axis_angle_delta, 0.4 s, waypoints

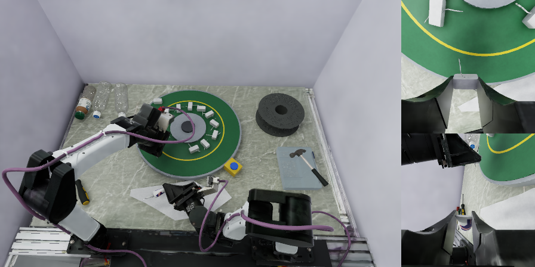R 169 71 115, 84 53 -9, 12 -35 -93, 26. L 321 141 88, 38 -18 -90, -44 -90 -1, 38. Camera -104 -44 867, 54 2 -84, 3 -100 0

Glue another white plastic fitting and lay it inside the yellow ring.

right rotation: 0.03 -0.13 -0.99 0.1; gripper: 2.0
left position: 5.7 -2.9 -1.1; rotation: -0.20 -0.34 0.92 5.4; gripper: 0.0
